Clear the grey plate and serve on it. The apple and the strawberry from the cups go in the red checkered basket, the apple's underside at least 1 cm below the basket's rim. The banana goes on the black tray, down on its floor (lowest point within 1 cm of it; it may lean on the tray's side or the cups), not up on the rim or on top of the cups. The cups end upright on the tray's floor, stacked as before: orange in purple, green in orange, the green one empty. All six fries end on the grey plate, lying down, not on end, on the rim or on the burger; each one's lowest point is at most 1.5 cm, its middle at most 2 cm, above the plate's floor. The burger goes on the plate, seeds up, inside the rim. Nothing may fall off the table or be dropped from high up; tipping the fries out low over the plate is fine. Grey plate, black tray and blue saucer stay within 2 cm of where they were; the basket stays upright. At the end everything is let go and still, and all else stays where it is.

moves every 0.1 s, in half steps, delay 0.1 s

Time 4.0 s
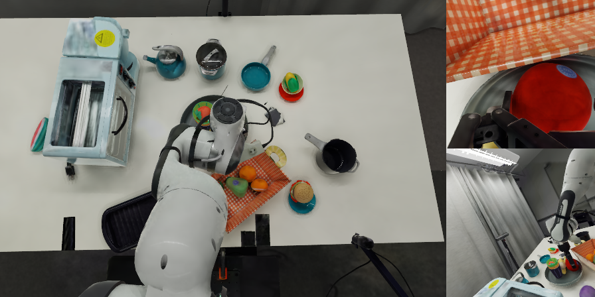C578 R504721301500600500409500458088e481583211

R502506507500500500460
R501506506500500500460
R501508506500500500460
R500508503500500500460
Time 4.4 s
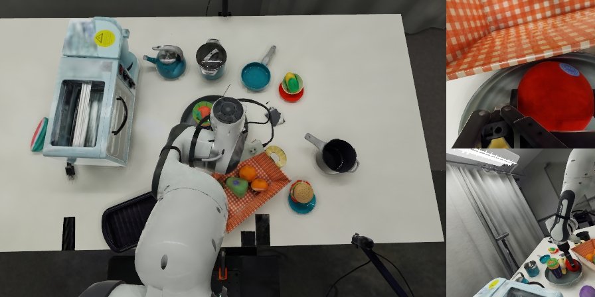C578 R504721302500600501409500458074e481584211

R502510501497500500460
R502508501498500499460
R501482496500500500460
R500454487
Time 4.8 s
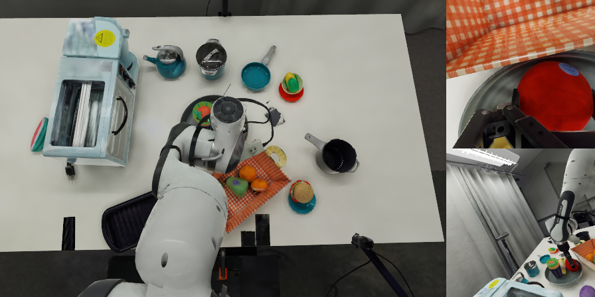C578 R504721302500600501409500458072e481584211

R501430480
R500408472
R499418467
R500438466
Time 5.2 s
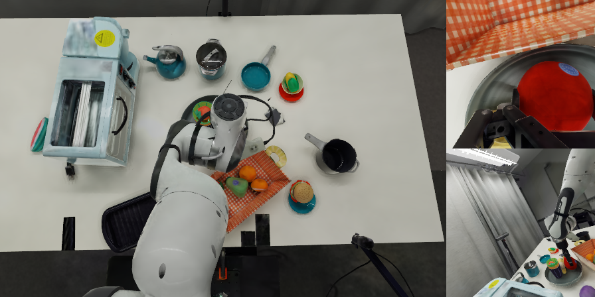C578 R504715303499600502409500459072e481582209

R501462464
R502478463494498498490
R503486466494498498490
R504484470494498498490
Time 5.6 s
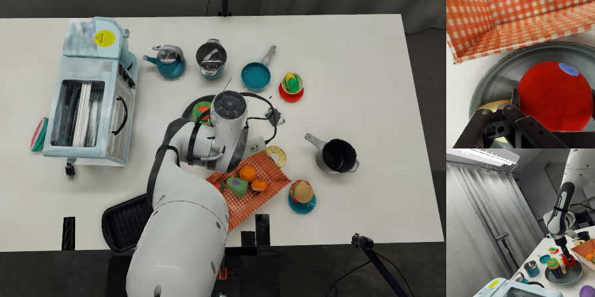C578 R504711303499600502409500459072e481579206

R505482475
R503484484
R501488490
R498496496
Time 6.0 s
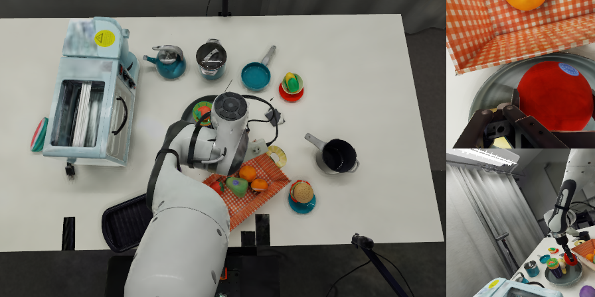C578 R504709299499600500409499458072e481578204

hold
R497504503
R499506504
R501504506
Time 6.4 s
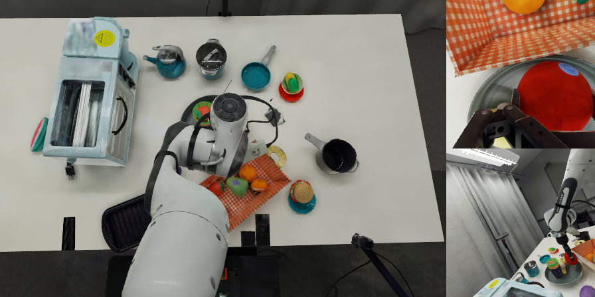C578 R504709298499600500410499457072e481577203

R501504506
R502504504
R502504504
R502504504
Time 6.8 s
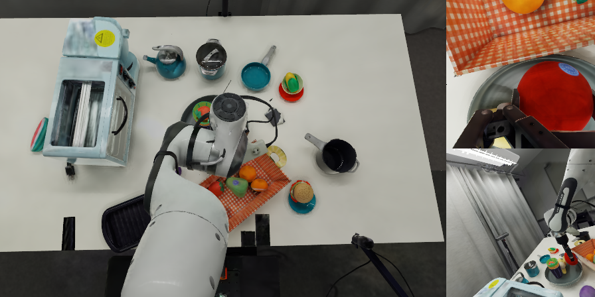C578 R504709298500600500409500458072e481577203

R501504506
R499476507
R498446509500502500490
R497408485500516500490
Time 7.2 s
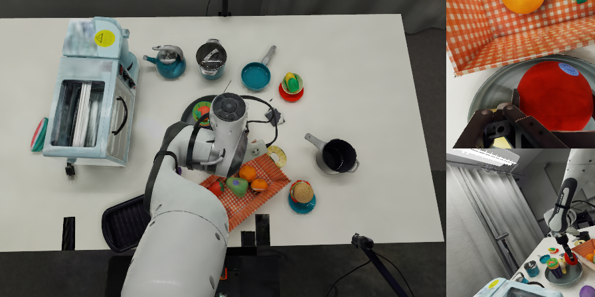C578 R504708299500600500409500458072e481576202

R496378455500528500490
R496394402500546500490
R496426356502560501490
R495468322502570501490
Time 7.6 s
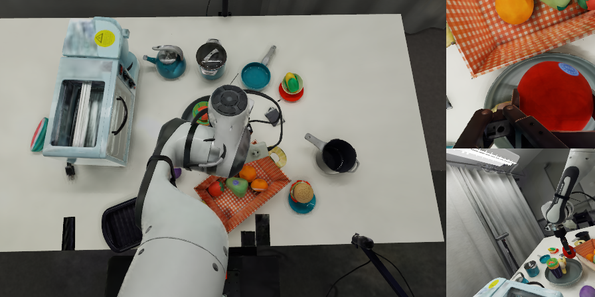C578 R505695295501600500404501474072e480571194

R494496305502574504490
R492520310504572501490
R491532318507570501490
R491560355507556501490
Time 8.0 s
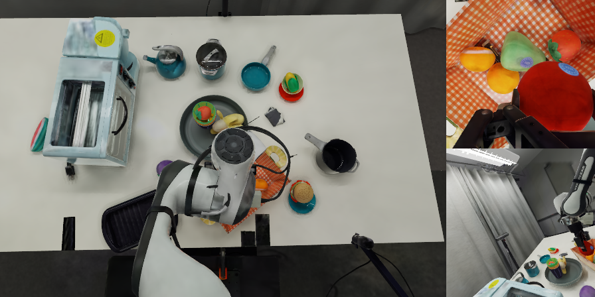C578 R506696269501600497401501511072e481564177

R493584387509544502490
R495584434507526501490
R500578466506514499490
R501564490506508499490
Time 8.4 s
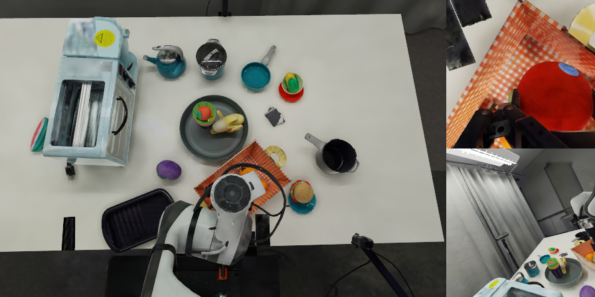C578 R505707252500600498405501532072e482563171

R503556503504506501490
R503538505504504501490
R502522507
R501510508504500501514
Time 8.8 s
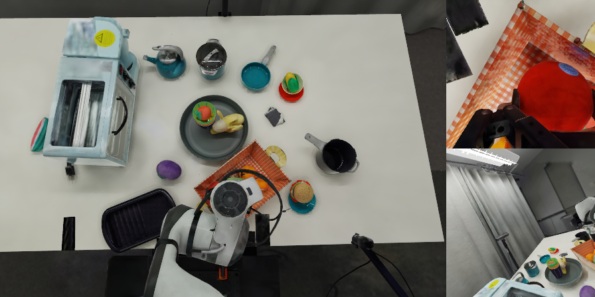C578 R505715251501600498406502534072e482564176

R498502509506500502510
R498500509505500504510
R498500506503500503505
hold
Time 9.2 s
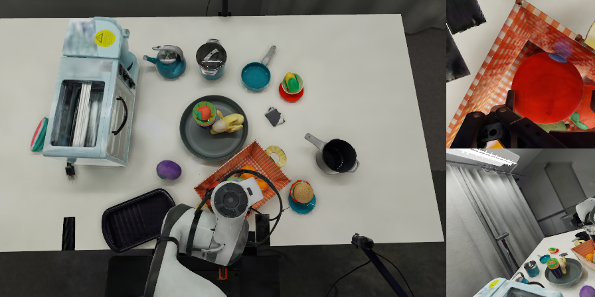C578 R505715252500600500406501535082e482565178

hold
hold
hold
hold
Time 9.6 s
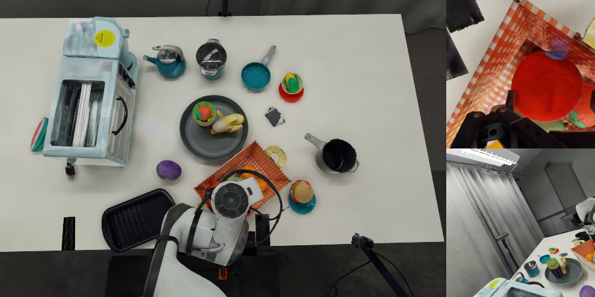C578 R505715252500600500406500535082e482565178

hold
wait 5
R500474503
R499448504
R503416531500512500506
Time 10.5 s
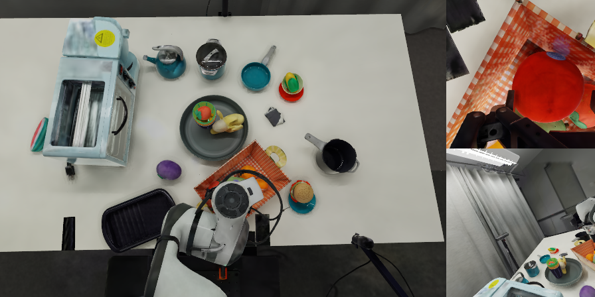C578 R505715252500600500406500535082e482564177

R505388554498524499506
R511402593498540499506
R516430621497552497500
R519468636494560498500
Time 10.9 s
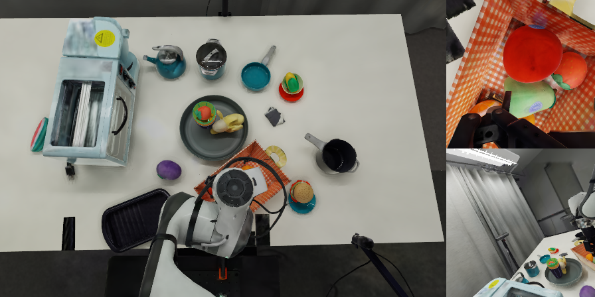C578 R506703262499600503411498546088e481564174

R519498649492564501500
R518518659490566502500
R519526664489566501500
R518524669490566499500
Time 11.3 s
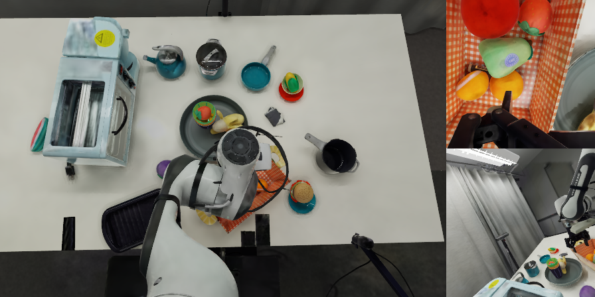C578 R508699282500600504430497571088e481568186

R515520669490566499500
R515516663492564501500
R514512658493562499500
R513510634493552499500
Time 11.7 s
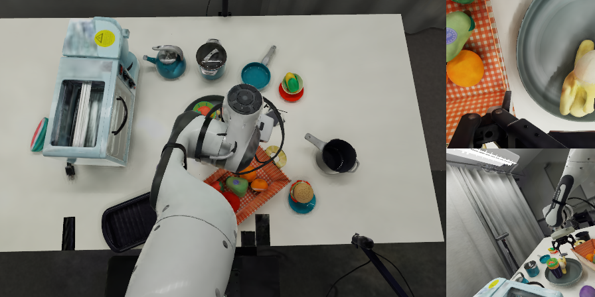C578 R511702306499600503456497590088e482578204

R513508612493544499500
R509504573491530498500
R508498540493518496500
R503494518493510496500
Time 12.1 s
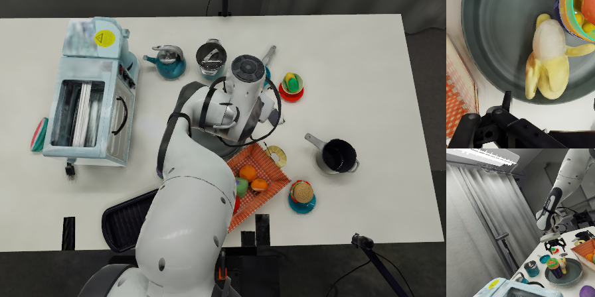C578 R512704321499600503474497596088e482587215

R501490506494508498500
R500488500494506498500
R498488499494506498500
R498492499494504498500
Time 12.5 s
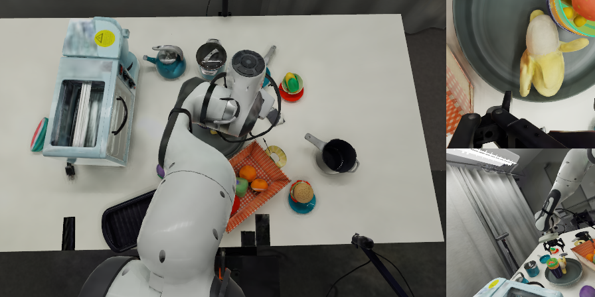C578 R513704322499600502476498597088e482589216

R497496500
hold
R503504500
R504504498
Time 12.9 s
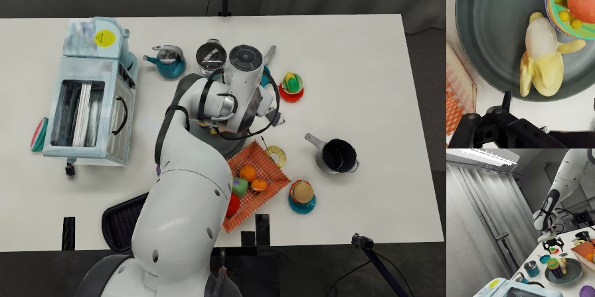C578 R512702322500600500478500597088e481590217

R504502498
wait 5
R501522498
R504546498
R504578498
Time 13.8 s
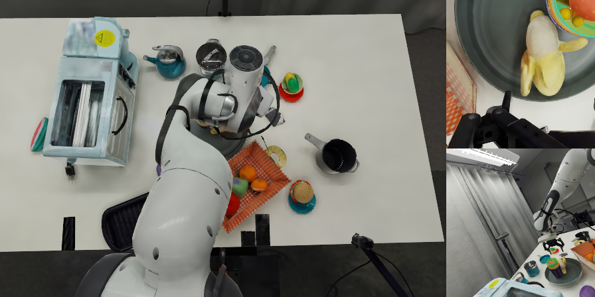C578 R512704322500600499478501598088e481591218

R503602503
R503604505
R499594507506500502500
R498574509506500502500
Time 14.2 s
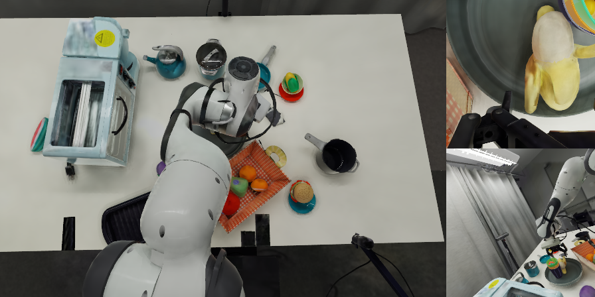C578 R513716321502600497478503598088e481595221

R498554509507500504500
R498530512507498504500
R498514512507498504500
R498506512507498504460
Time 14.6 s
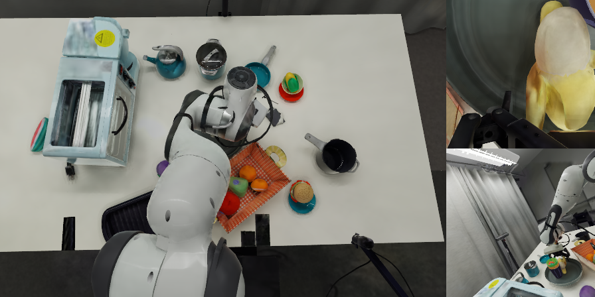C578 R513725321502600497479503598088e481599224

R497504510507498504460
R497504510506498505460
R497504510505498504460
R497504510505498504460
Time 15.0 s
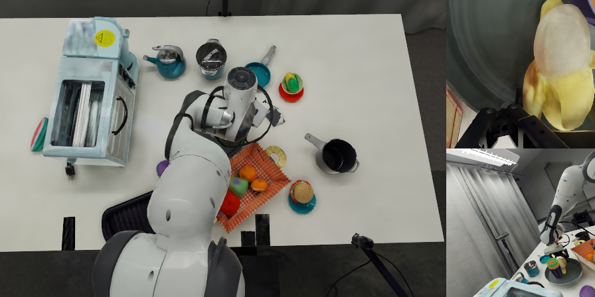C578 R513725321502600497479503598065e481600224

R495504509505498504460
R496504507505498504460
R499504504504498501460
R503478497
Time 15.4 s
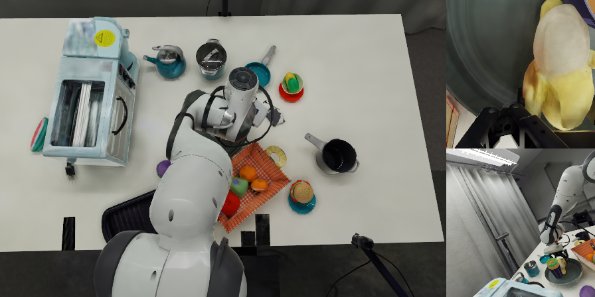C578 R513725322500600499478501598063e482600224

R505452488
R505428481
R509406474
R507422467
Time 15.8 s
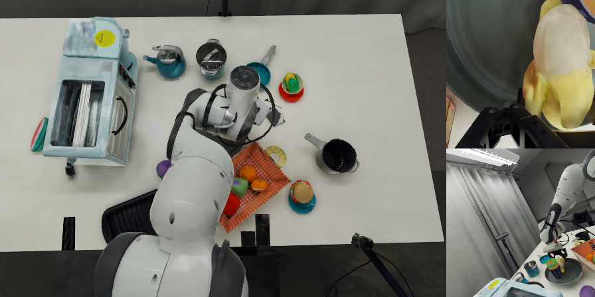C578 R514721324500600502478498598063e482598223

R504444461
R501468462493500499490
R500486463493500499490
R500490466493500499490
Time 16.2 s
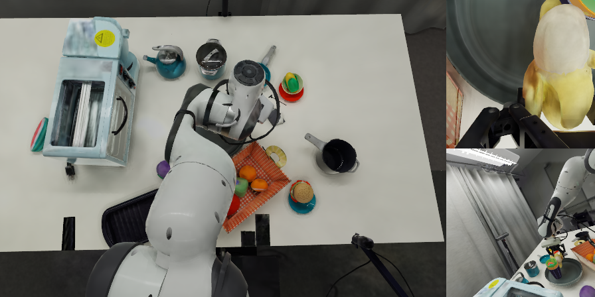C578 R514714323500600503478497598063e482594220

R500490472494500498490
R501488483
R501488490
R500492497
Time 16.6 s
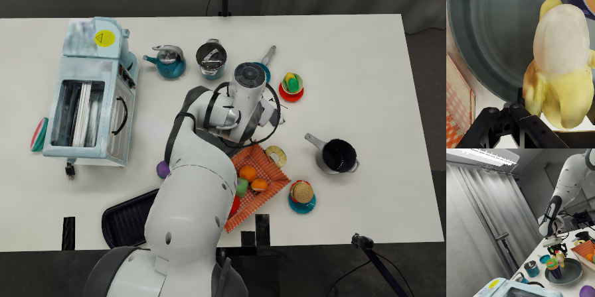C578 R515713320500600500478500598063e482592219

R499498502
hold
R500504503
R502504504
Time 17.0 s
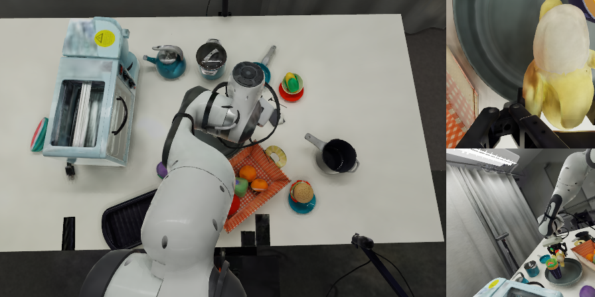C578 R514712319500600500477500597063e482591218

R502504504
R502504504
R502504504
R502504504
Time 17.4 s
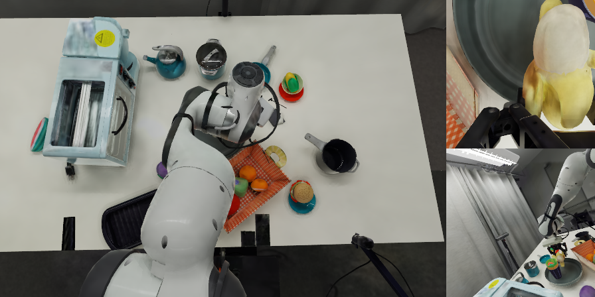C578 R514712319500600500478500598063e482591218

R502504504
R501478496
R503450487500498500490
R475434455500492500490
R444422424499486502490
R405442392500480503490
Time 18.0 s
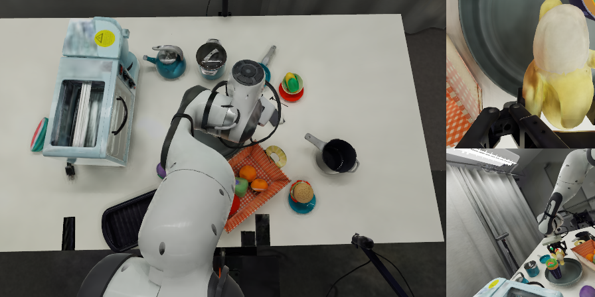C578 R514708318502600500477500597063e481588216

R381466372500476503490
R370488363500474503490
R370502363503474503490
R372506367506474502490
